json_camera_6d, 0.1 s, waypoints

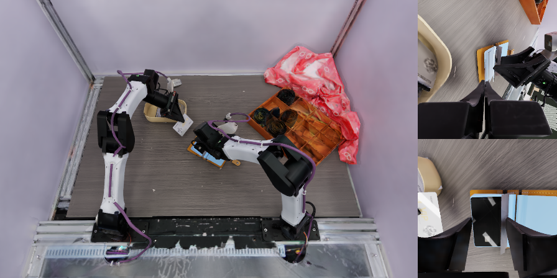R -13 11 1060, -7 -25 97, 74 64 22, 57. L -112 -84 1061, 83 34 44, 50 -11 -86, 1. Camera 966, -2 -49 -87
{"right": {"position": [-0.013, 0.011, 1.060], "rotation": [0.672, -0.726, -0.142, 0.737, 0.639, 0.219], "gripper": 0.057}, "left": {"position": [-0.112, -0.084, 1.061], "rotation": [0.242, -0.934, 0.265, 0.505, -0.112, -0.856], "gripper": 0.001}}

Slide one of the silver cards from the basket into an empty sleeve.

{"right": {"position": [-0.014, 0.003, 1.056], "rotation": [0.681, -0.716, -0.154, 0.729, 0.640, 0.242], "gripper": 0.055}, "left": {"position": [-0.113, -0.083, 1.064], "rotation": [0.245, -0.933, 0.265, 0.519, -0.105, -0.848], "gripper": 0.000}}
